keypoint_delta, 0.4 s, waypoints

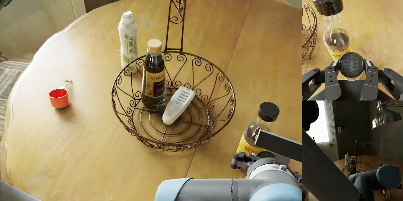R 235 562 306, 30 71 64, 91 0 -42, 46. Camera 675, 0 76 65, 100 0 0

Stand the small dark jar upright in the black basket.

R440387529532501484460501519
